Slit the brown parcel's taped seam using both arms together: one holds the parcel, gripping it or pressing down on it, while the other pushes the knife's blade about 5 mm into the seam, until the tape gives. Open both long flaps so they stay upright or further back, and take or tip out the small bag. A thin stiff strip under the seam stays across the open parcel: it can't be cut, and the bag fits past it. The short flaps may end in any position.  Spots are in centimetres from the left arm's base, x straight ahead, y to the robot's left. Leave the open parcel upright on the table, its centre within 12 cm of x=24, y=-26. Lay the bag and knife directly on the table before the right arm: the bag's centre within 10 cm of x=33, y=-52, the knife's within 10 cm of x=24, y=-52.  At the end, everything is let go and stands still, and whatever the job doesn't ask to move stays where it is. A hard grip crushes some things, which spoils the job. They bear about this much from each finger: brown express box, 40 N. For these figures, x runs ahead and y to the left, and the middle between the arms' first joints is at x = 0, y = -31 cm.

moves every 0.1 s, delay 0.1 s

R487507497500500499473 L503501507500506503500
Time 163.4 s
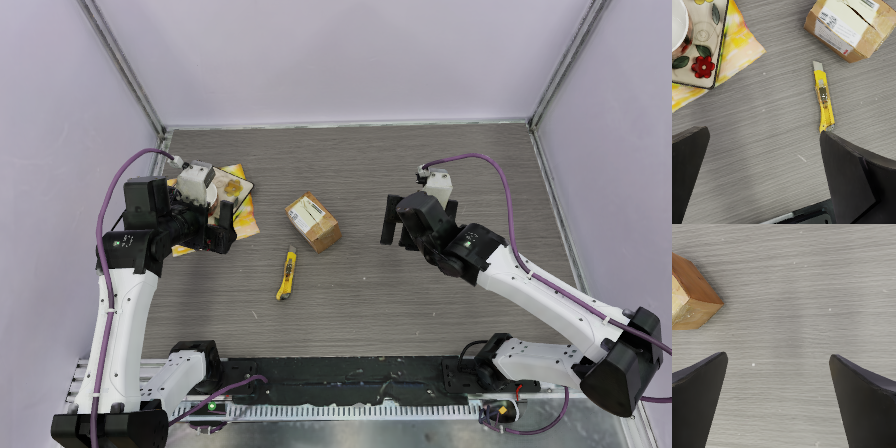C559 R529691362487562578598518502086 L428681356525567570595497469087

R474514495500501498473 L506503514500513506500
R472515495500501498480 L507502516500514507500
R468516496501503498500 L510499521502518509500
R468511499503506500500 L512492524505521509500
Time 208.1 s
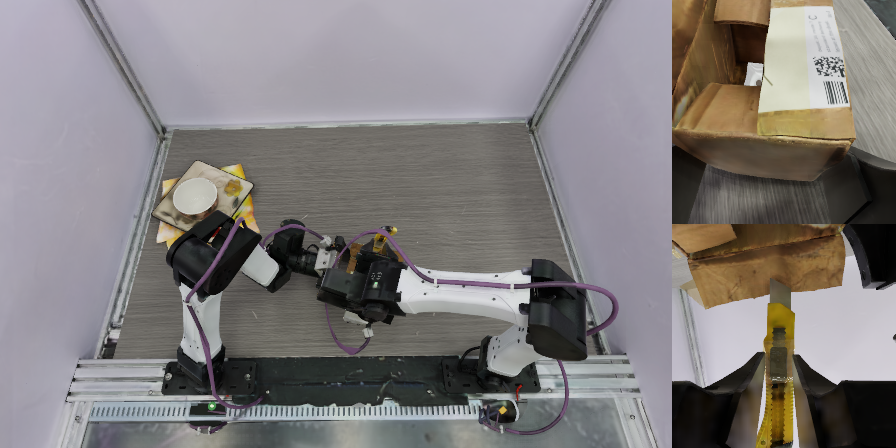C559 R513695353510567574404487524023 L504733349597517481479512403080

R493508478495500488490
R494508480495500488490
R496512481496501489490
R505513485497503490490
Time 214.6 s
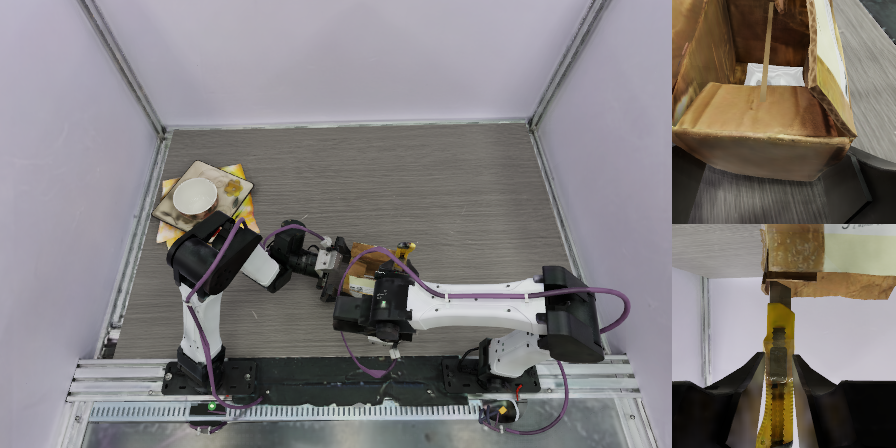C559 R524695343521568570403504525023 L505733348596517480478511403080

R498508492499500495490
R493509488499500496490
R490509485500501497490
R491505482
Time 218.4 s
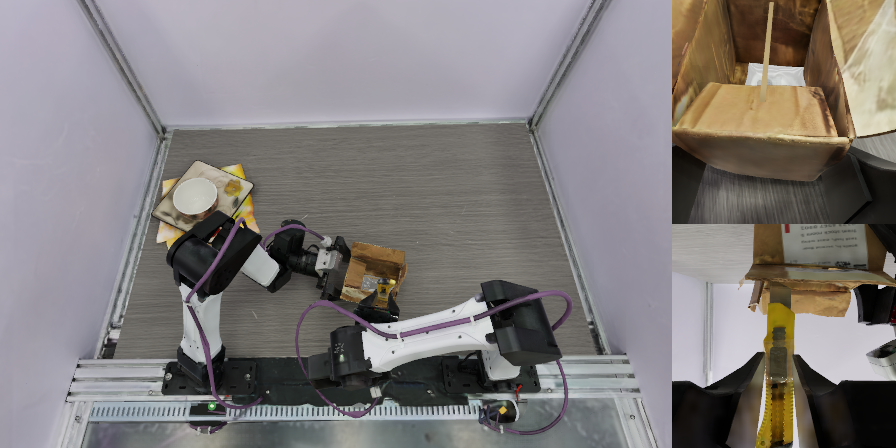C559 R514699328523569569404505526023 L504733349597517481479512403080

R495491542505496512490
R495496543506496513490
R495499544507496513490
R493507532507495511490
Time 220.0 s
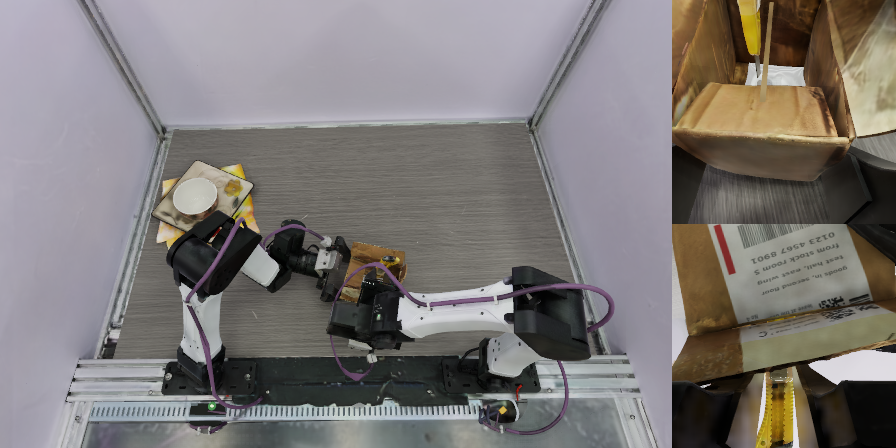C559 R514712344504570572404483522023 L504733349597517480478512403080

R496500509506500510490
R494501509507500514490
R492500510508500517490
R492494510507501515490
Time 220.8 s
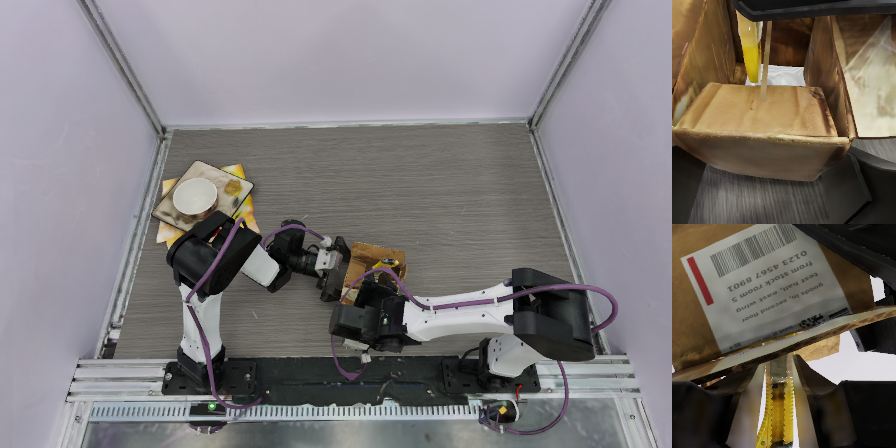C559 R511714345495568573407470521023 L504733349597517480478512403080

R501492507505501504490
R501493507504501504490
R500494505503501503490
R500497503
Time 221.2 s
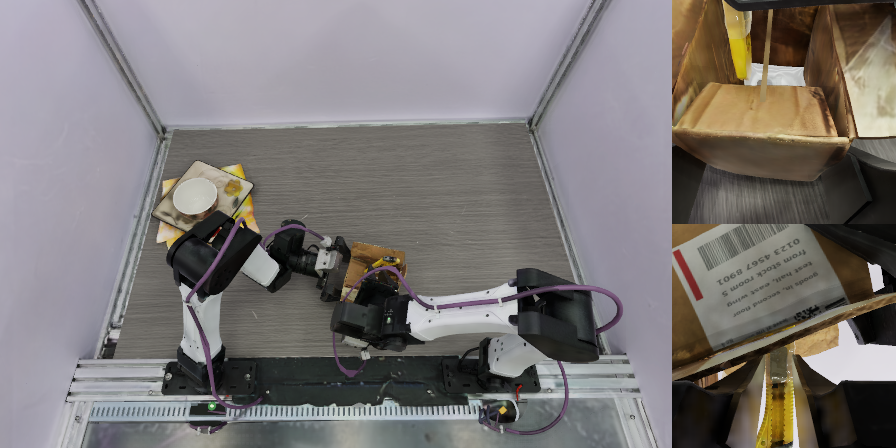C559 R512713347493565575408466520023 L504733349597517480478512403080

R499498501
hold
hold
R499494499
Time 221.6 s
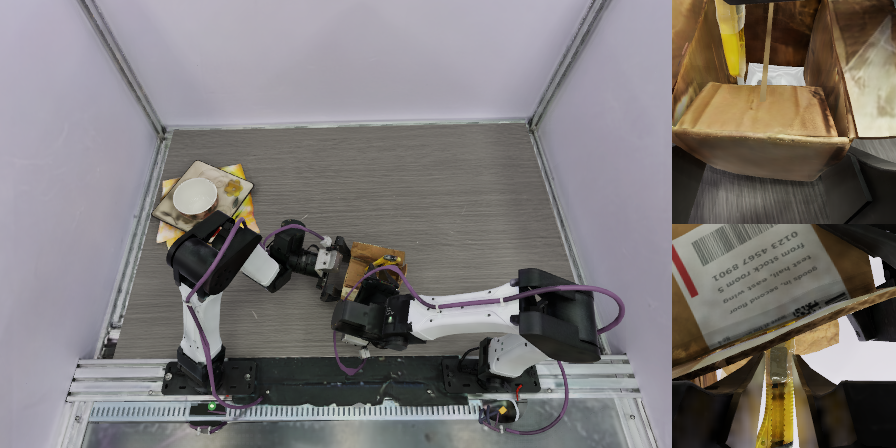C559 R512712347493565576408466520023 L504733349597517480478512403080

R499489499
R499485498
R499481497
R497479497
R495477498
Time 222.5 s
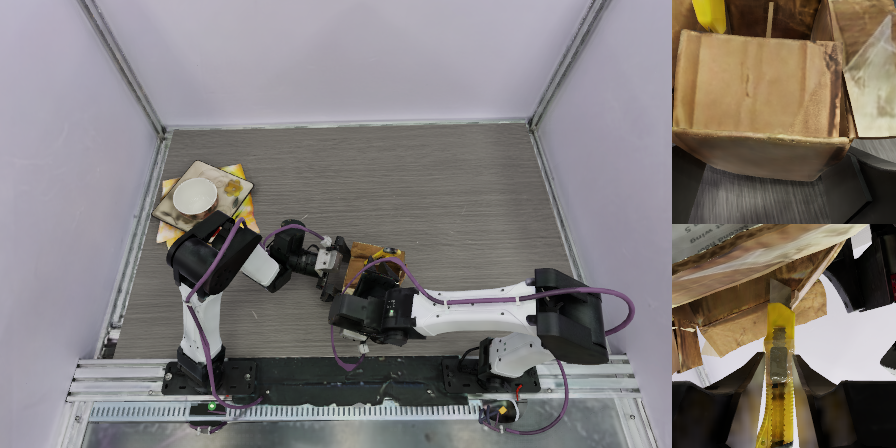C559 R509702348492563577409464520023 L504733349597517480478512403080

R486492497
R488500497498500497490
R490503496498500496490
R490503497498500497490
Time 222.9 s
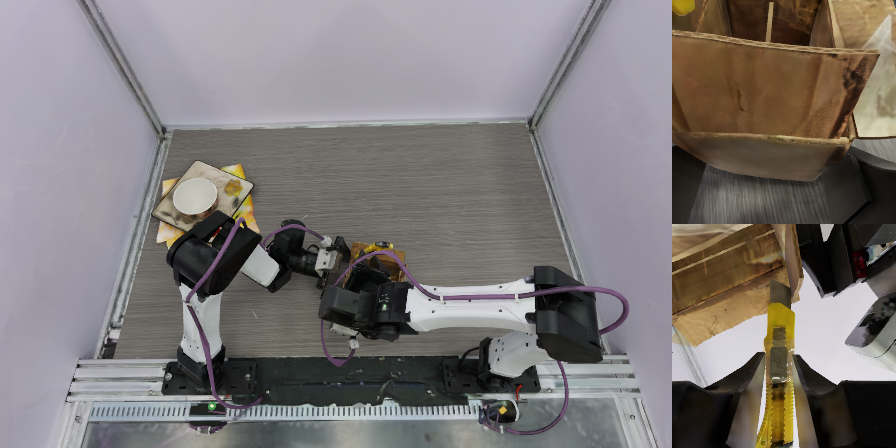C559 R506699349492563577409464520023 L504733349597517480478512403080

R489502497
R491502496
R494502496
R496502495
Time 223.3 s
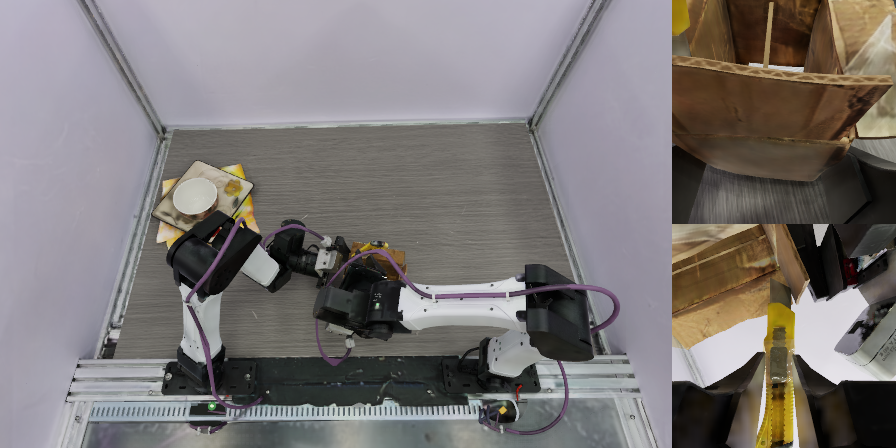C559 R504699349493563577409465520023 L504733349597517480478512403080

R496502495
R496502495
R497502495
R497503496
R499503497
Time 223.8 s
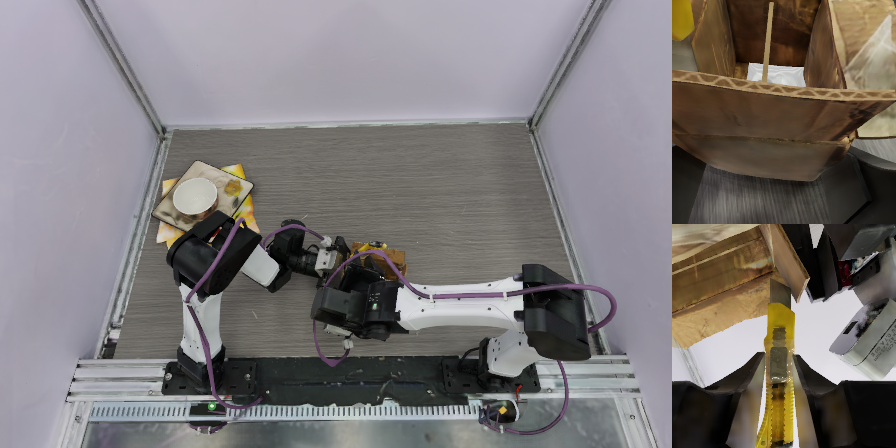C559 R503699348493563577409465520023 L504733349597517480478512403080

R500503498
hold
hold
hold
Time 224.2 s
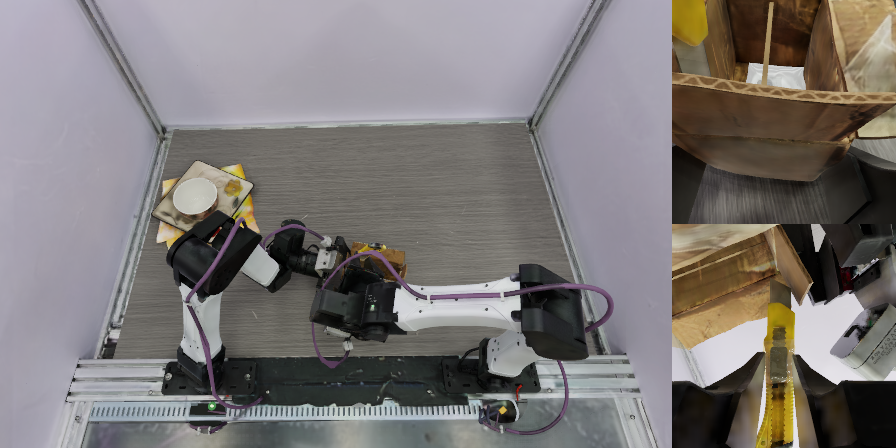C559 R503700348494564577408466521023 L504733349597517480478512403080

hold
R508488495501500500490
R518477489503500500490
R528469487502501501490
R537462487502503504490
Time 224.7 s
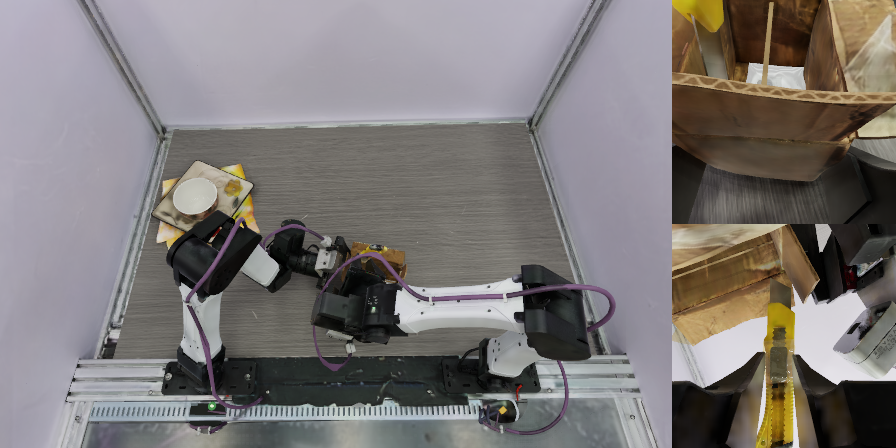C559 R505697345493564576408467520023 L504733349597517480478512403080

R546468493497507508490
R551478496493510511490
R553489498488512513490
R554498498484513515490
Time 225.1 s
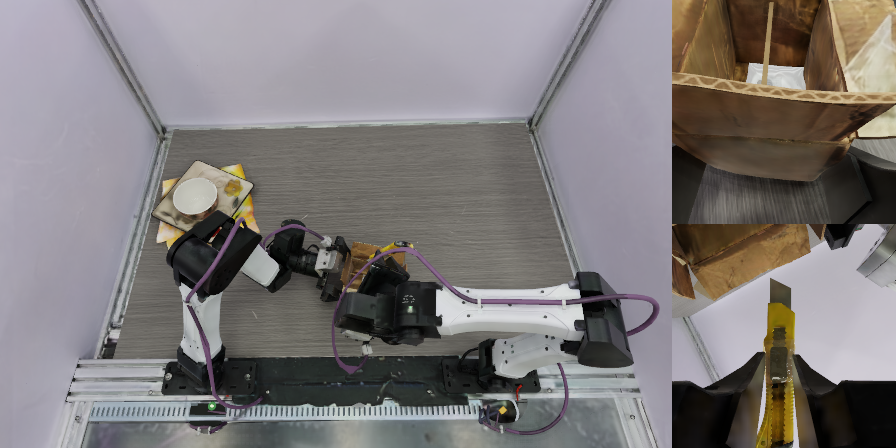C559 R517686343489565575414456526023 L504733349597517480478512403080

R553508499481514515490
R551516497479513515490
R546522495478512515490
R542526494478511515490
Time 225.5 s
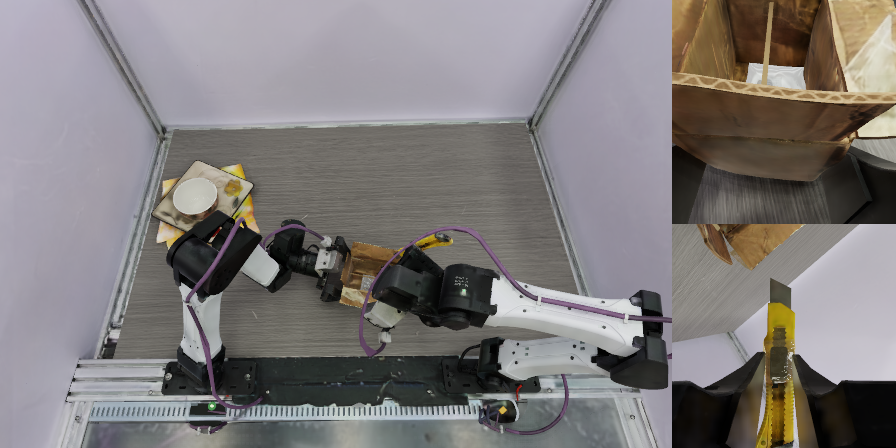C559 R531684344488573568427447543023 L504733349597517480478512403080

R537529493478510516490
R533530493478509517490
R528531493478508518490
R523530494479506519490
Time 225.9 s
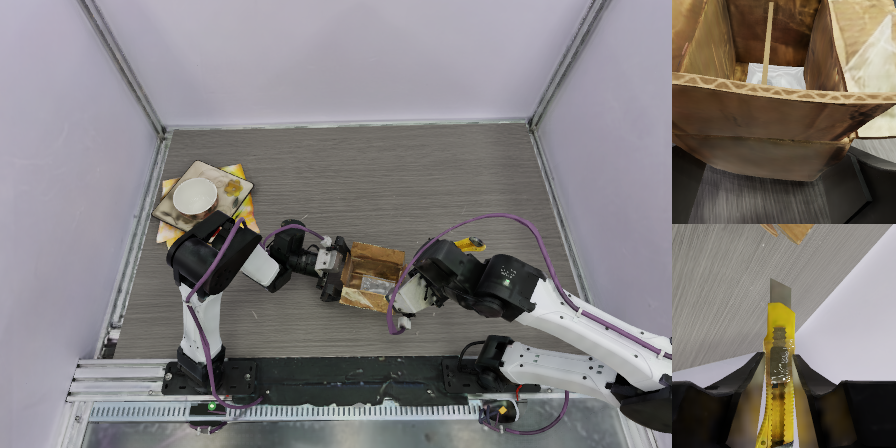C559 R547690344484582555449445567023 L504733349597517480478512403080

R516531494480504520490
R510531494480502521490
R503533495481501521490
R498532496481500523490
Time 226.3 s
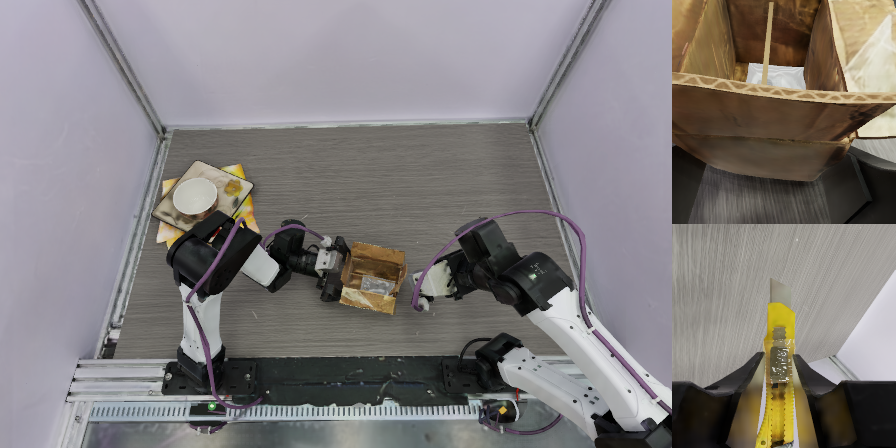C559 R557696345477587545472450582023 L504733349597517480478512403080

R493534498482501523490
R490534500482501524490
R487535501484502525490
R485533504486504526490
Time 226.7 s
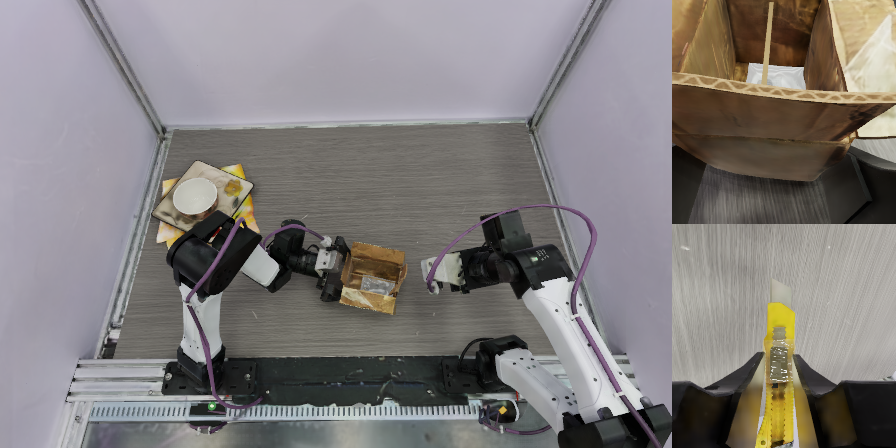C559 R560706344466589530488464593023 L504733349597517480478512403080

R485531506487505526490
R484530507488506526490
R485529508488507527490
R486529507488509527490
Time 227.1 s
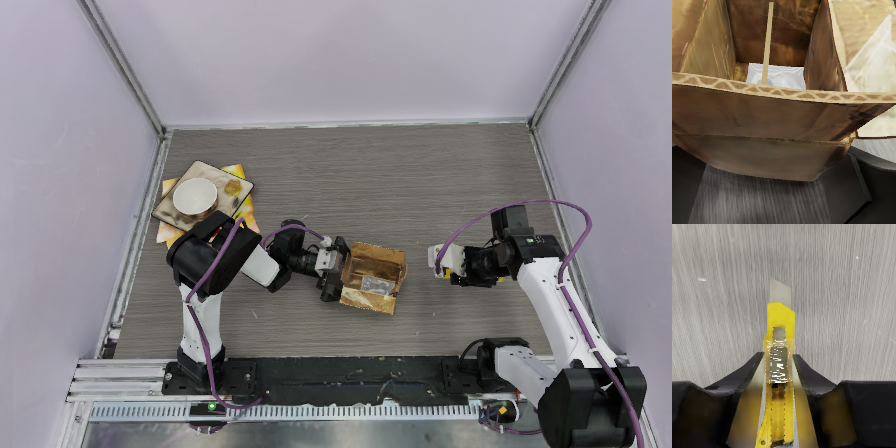C559 R559715345454586521502478597023 L504733349597517480478512403080

R487528507488510527490
R487526507489511527490
R487525506490510525490
R487521504493509522490
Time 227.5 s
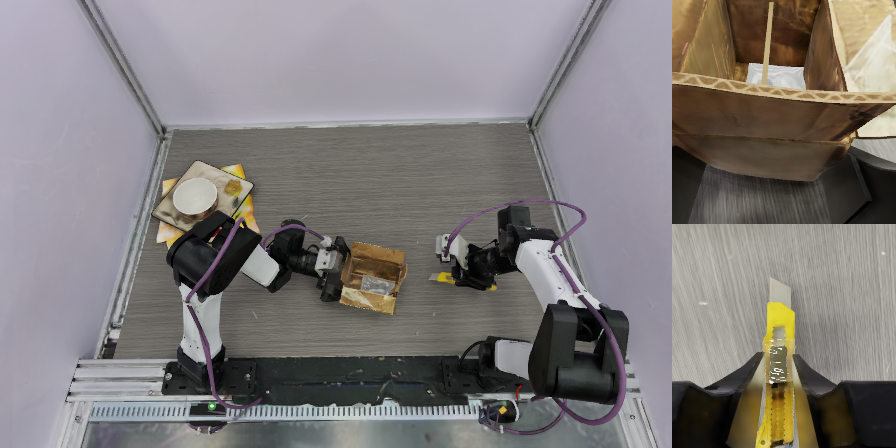C559 R559727347440579513518498598023 L504733349597517480478512403080

R487513503497506518490
R488509502500504514490
R489508501501502511490
R489509498500502510490
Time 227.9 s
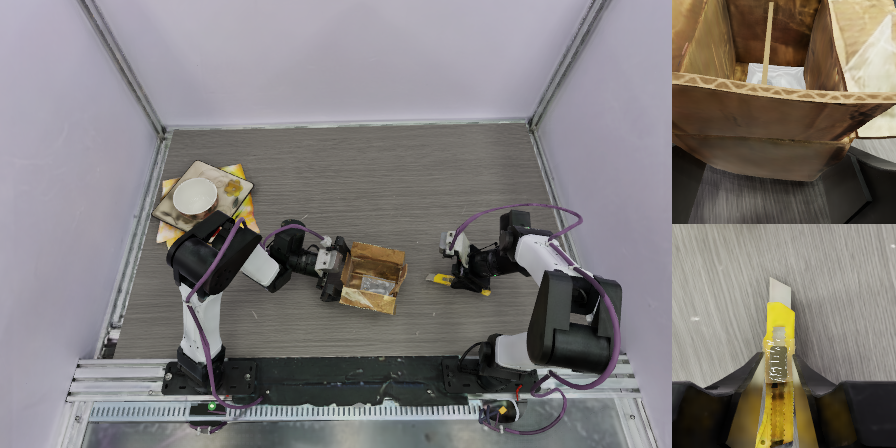C559 R558731348434574513522503597023 L504733349597517480478512403080

R490507497500501509490
R491506497500501509490
R491506497501501509490
R491508496500501509490
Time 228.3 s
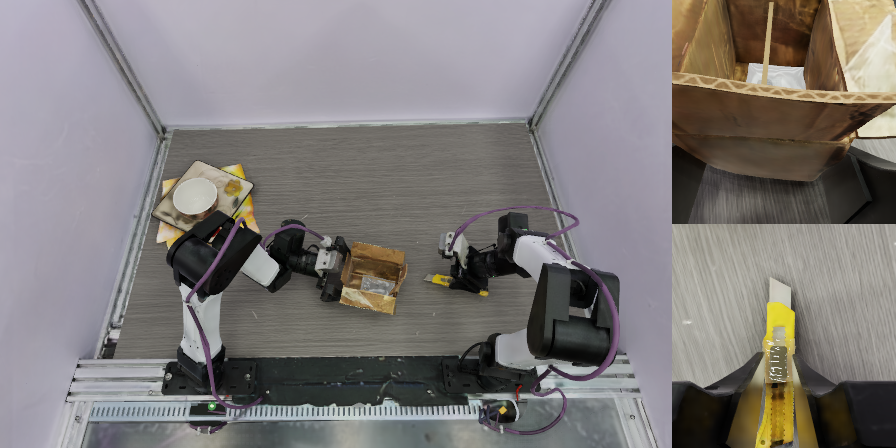C559 R558734349434574513523503597023 L504733349597517480478512403080

R491508495500501508490
R491505496501501508490
R491502496501501508490
R491500495501501508490
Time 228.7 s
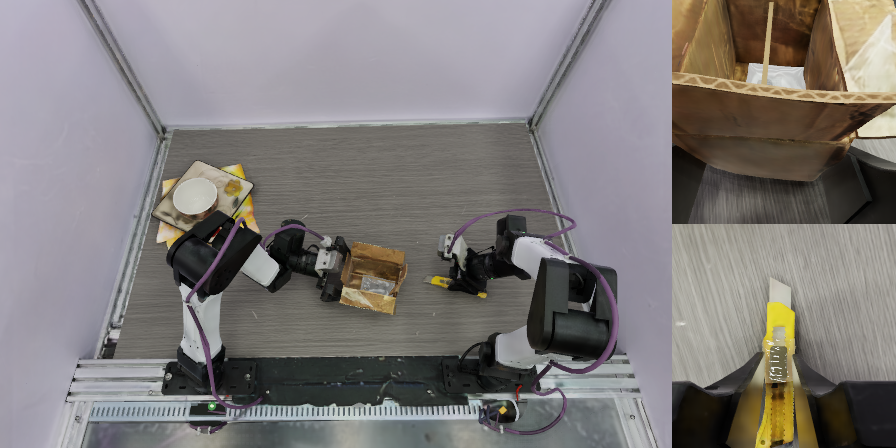C559 R558736349434573513523503597023 L504733349597517480478512403080

R491499495500501508490
R491499494500501508490
R491499494499501508490
R492499494499501507490
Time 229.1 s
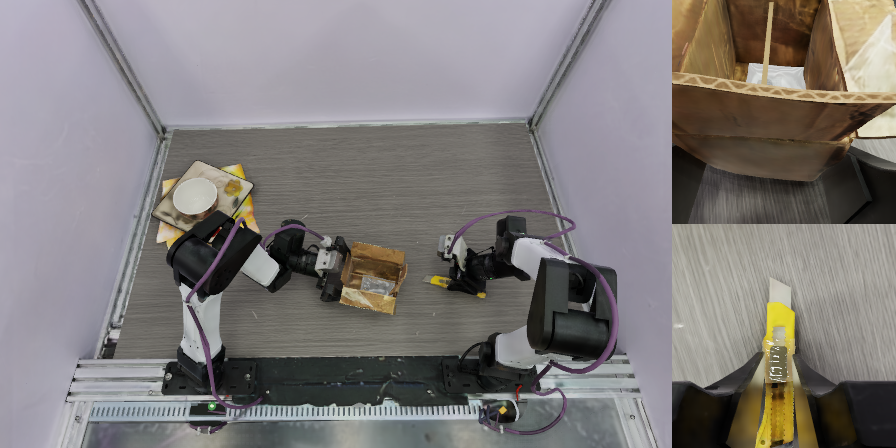C559 R557736349432572514523503597023 L504733349597517480478512403080

R494498495499500505490
R496498498500500504490
R498498500
hold
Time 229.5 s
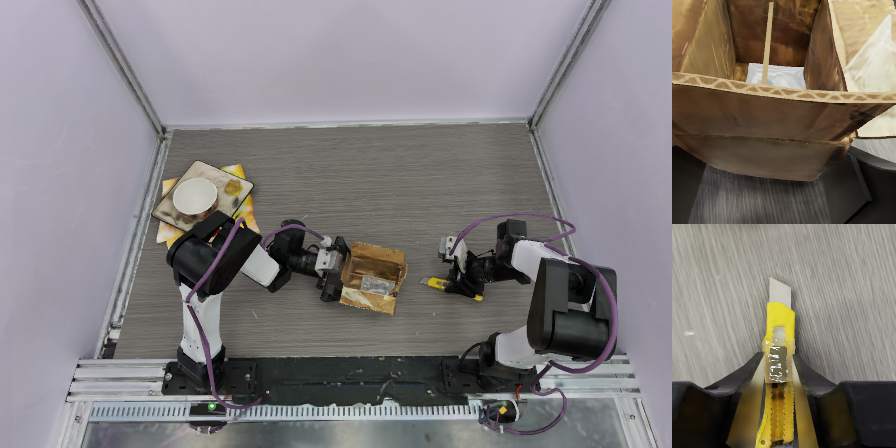C559 R556736348429569514524505597023 L504733349597517480478512403080

hold
hold
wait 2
R501500500500500499535 L500492500499500500490
R501500500500500499535 L500484500498500501490
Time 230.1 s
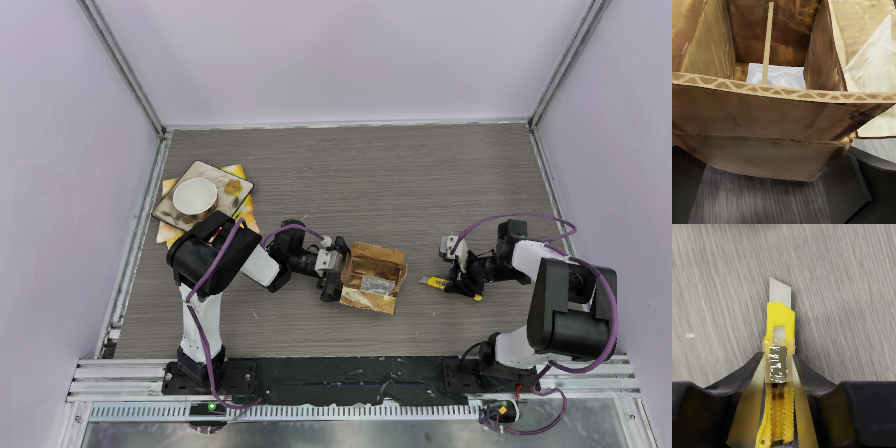C559 R555736348428568514524505597024 L504733349597517480478512403080

R501500500500500499533 L502480500491501503490
L504476502485501504490
R502494500 L508477504479501505490
R502487499 L508481502474501506490
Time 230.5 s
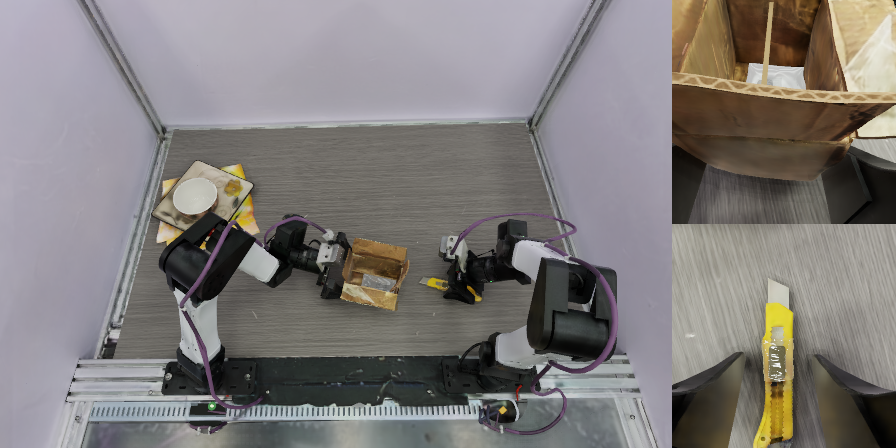C559 R555736348428568514524505597058 L505729349596518479478504403080

R504480499 L508484500470501508490
R505474502 L510484500469501509490
R515469505502503497500 L513484501468501510490
R522467504500505496500 L514486500467501510490
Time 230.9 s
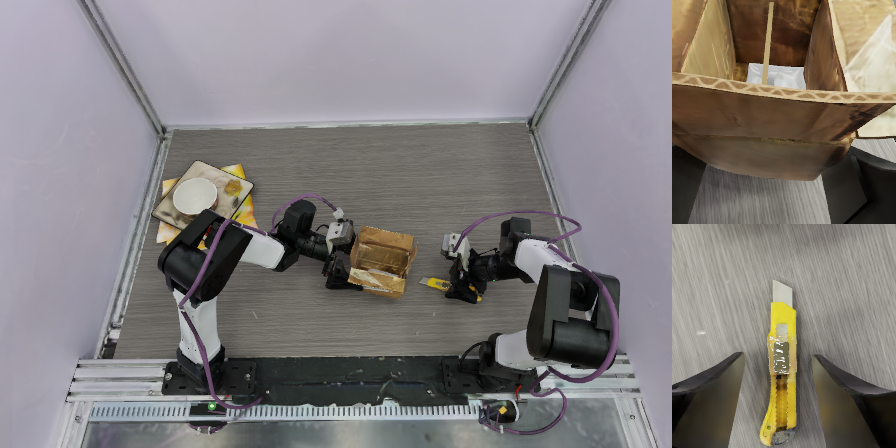C559 R557731348428568515525505597058 L509723352595518475479478405080

R531466502499508495500 L515490499467501511490
R535465501498509493500 L516492498467502511490
R528476497497506493500 L512494497474502509490
R528476495496506493500 L513492499475502509490
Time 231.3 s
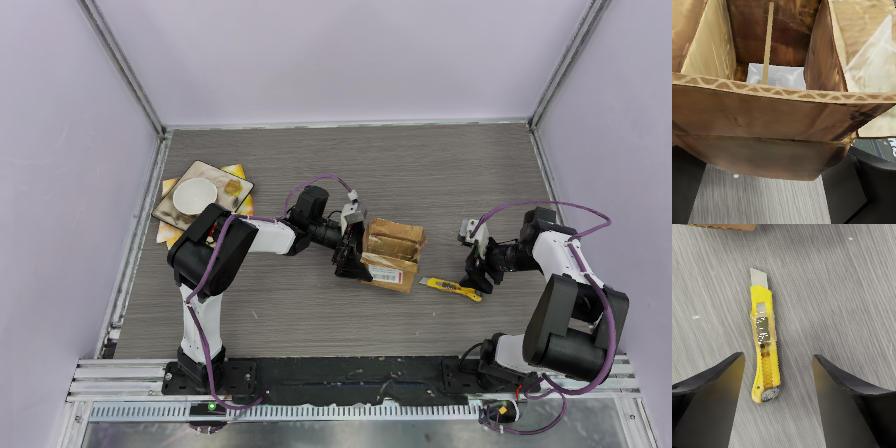C559 R566721350432570524536503593058 L514721353593519469482451415080

R530475494496507492500 L513491499474502509490
R527478496497506493500 L512492499478502507490
R531475498497507492500 L514491499477501507490
R531474496496507492500 L514492499476501508490
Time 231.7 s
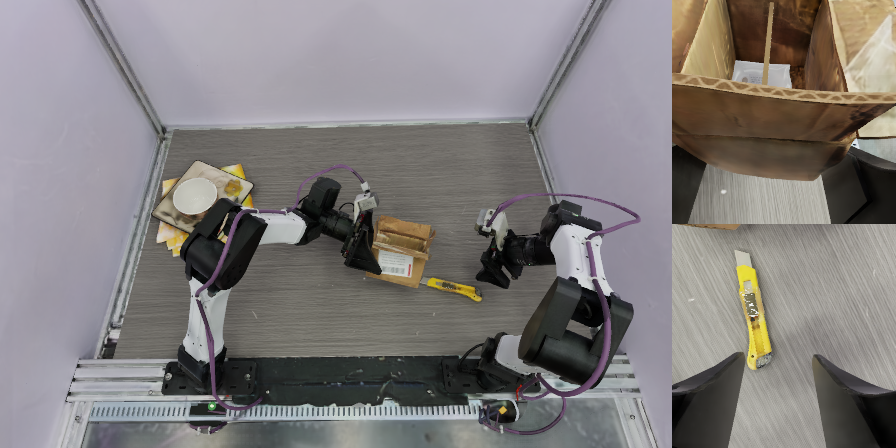C559 R573714351437572527543504590058 L518719354592519466486434426080

R527478496496506492500 L513491500480501507490
R519487496497503494500 L515489502478501507490
R507497493496500496500 L516488502476501508490
R504500494496499497500 L518486504472501509490
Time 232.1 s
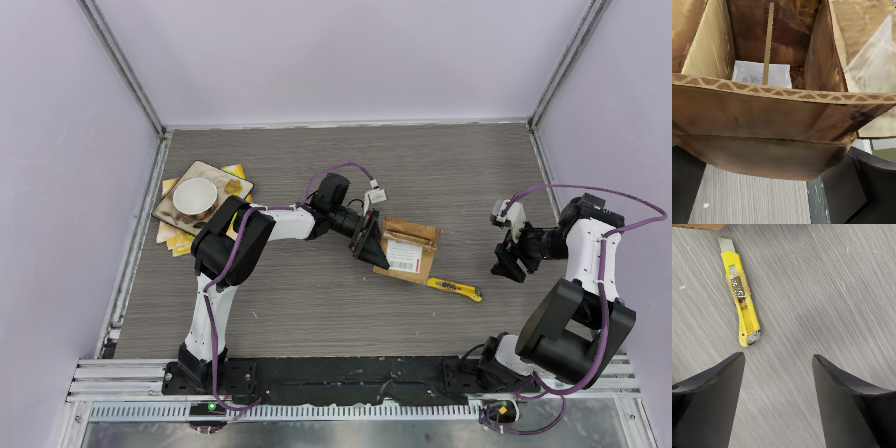C559 R579709351441575531549502587058 L522718354591518463490422438080

R504500496497499497500 L519485504471501510490
R505500498498499496500 L517483501469501511490
R505499499499499497500 L515481501469501511490
R504499500 L513480500469501511490
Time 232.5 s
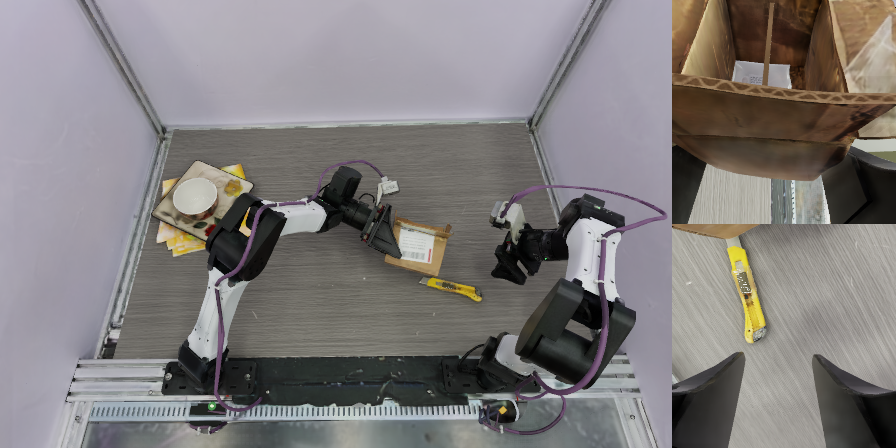C559 R579709350442576529548504587058 L528714356590516459499407462080

R502499501 L510481500470501511490
L506484499477501509490
L505484499478501508490
L504485499478501508490
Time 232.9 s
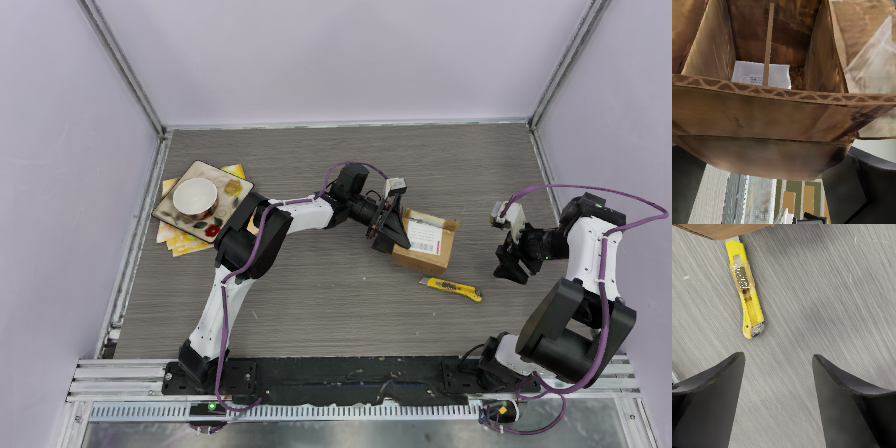C559 R580709350443577528548503588058 L530711357589514456508401485080

L504486499481501507490
L504487499480501507490
L504486500479501507490
L504486500476500508490
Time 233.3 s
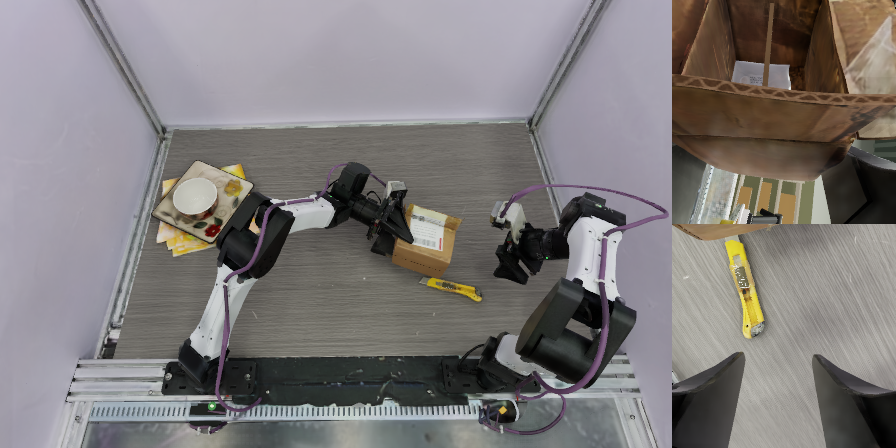C559 R580709350443577528548503588058 L531708356588513454518402507080

L503487500475500509490
L503489500474500510490
L501493498474500510490
L500498497473500511490
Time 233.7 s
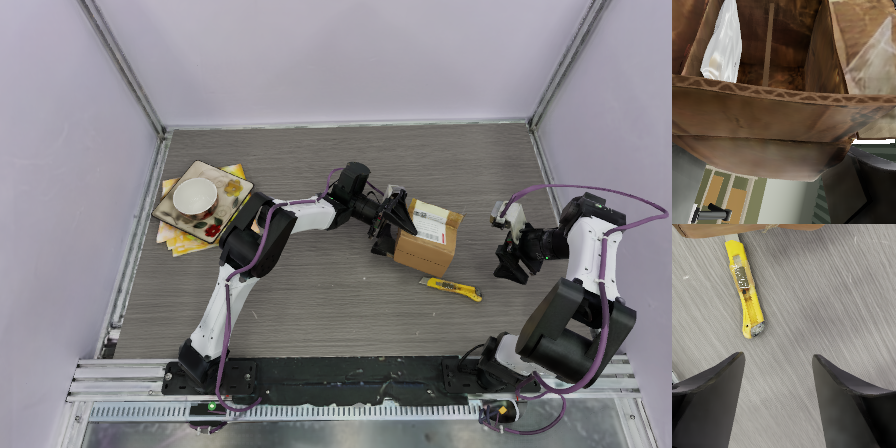C559 R580709350443577528548503588058 L532705357588509453526408530080

L499502496472499512490
L500501497479500508490
L500499498487500505490
L501497498495501501490
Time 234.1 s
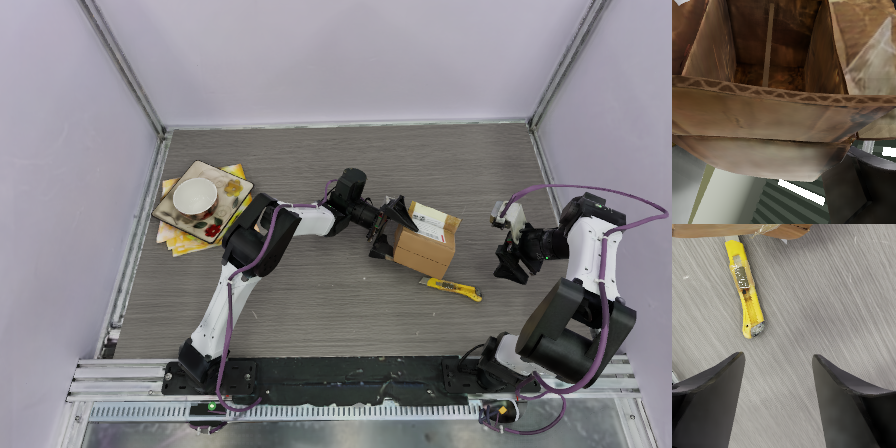C559 R580709350443577528548503588058 L532705357587507452534421551080

L500497498
L500498497
L500499497
L500500498
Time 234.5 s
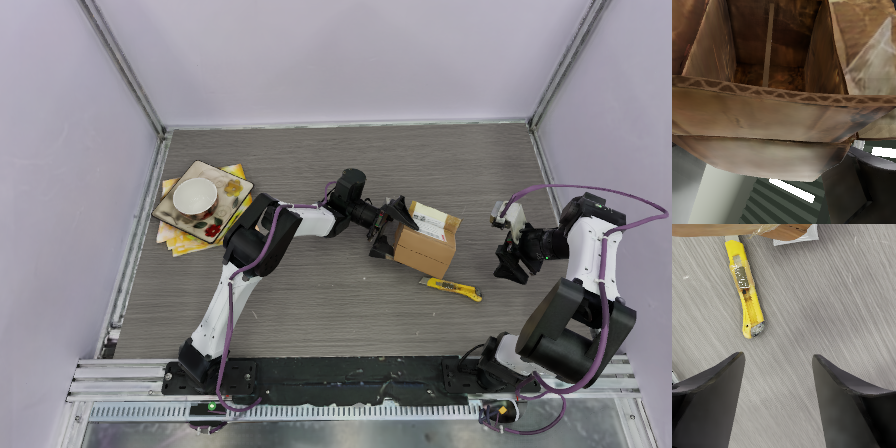C559 R580709350443577528548503588058 L532704357587506451535422552080

L500501498
hold
hold
hold
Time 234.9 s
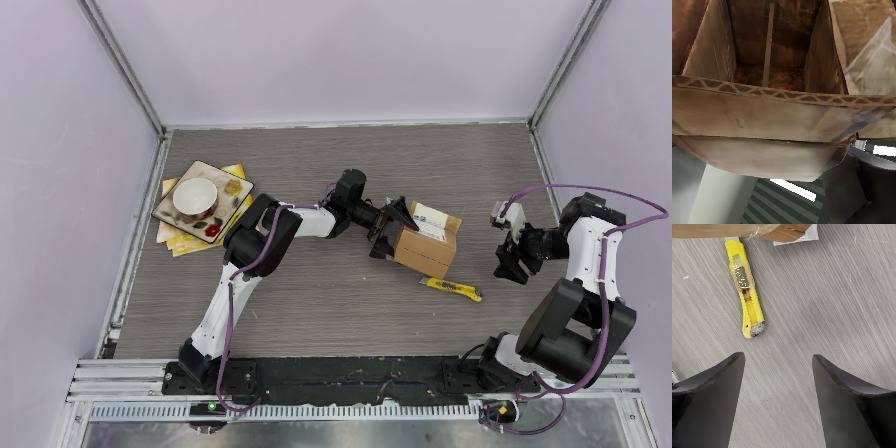C559 R580709350443577528548503588058 L532705357587506451535422552080

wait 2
L500496500508500497490
L500491500515500493490
L500490500522500490490
L501485502527500488490
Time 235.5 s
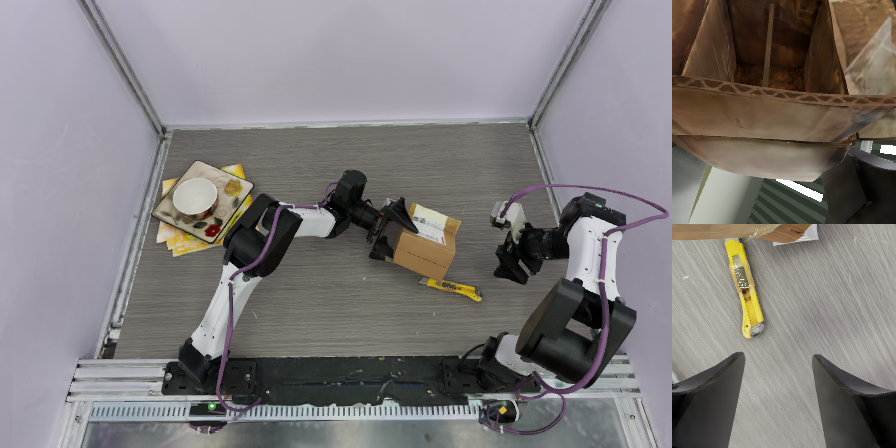C559 R580709350443577528548503588058 L531707356587507451533417546080

L502484503530500486490
L503483504533500485490
L503487505534499485490
L502493505534499485490
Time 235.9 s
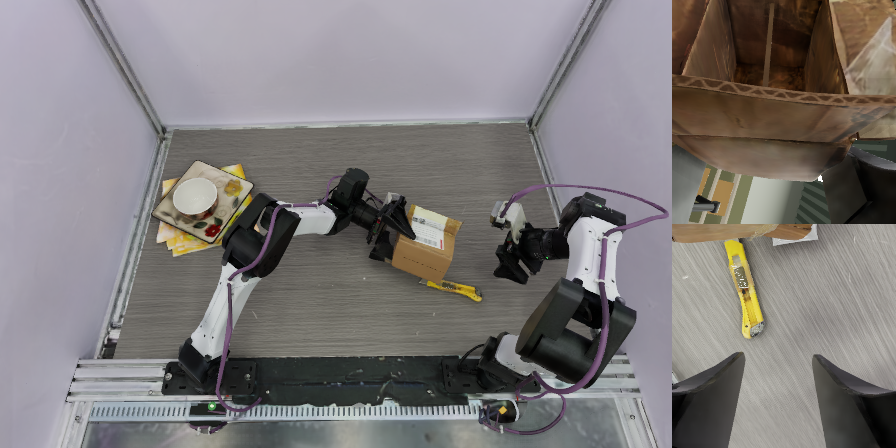C559 R580709350443577528548503588058 L531708355586509450524406525080

L500498505534498486490
L499501505535498486490
L495501505535498486490
L491503504535498487490
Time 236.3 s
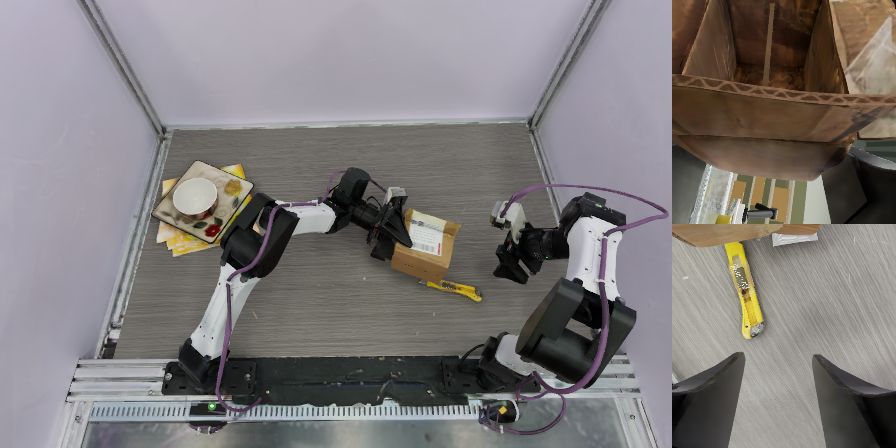C559 R580709350443577528548503588058 L530713355587511453512401498080

L486505502534498487490
L484507502534498488490
L479506504534497488490
L476504507535497488490
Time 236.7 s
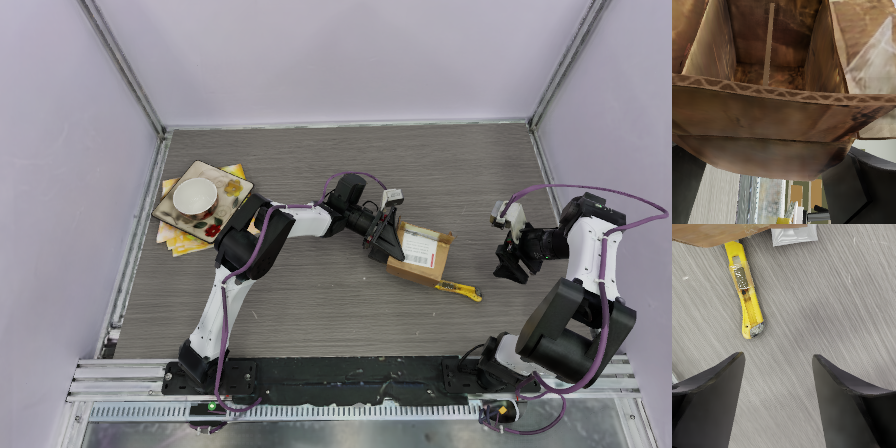C559 R580709350443577528548503588058 L527718352588514454502403475080

L473500509535496488490
L471498510536496487490
L470497508536496488490
L470497508536496488490
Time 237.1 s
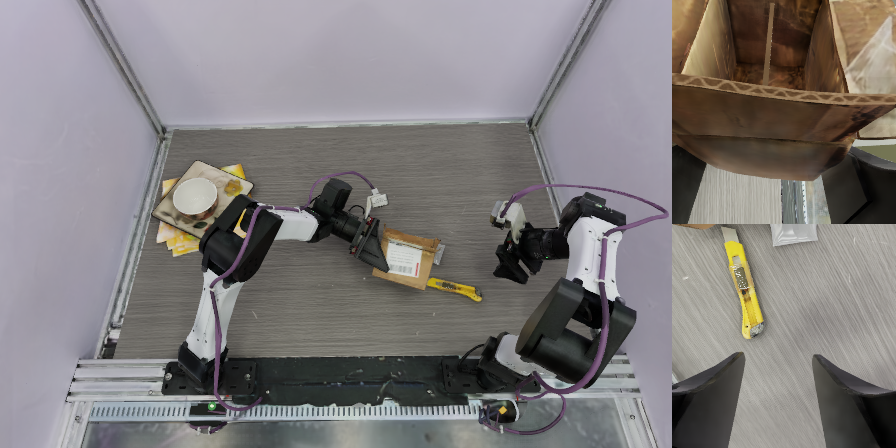C559 R580709350443577528548503588058 L518722350590517459493415448080

L471497509537497488490
L471497510537497488490
L472498510538497488490
L471500510538496488490
